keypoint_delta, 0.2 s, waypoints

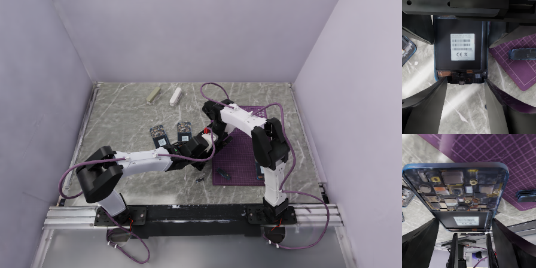R 58 890 461, -9 99 -12, 73 -1 -69, 71. L 20 877 411, 44 74 51, 75 1 -67, 52. Camera 954, 2 85 52, 100 -3 0

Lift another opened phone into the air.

R500500500529500472470501528 L501488500497499503503499497
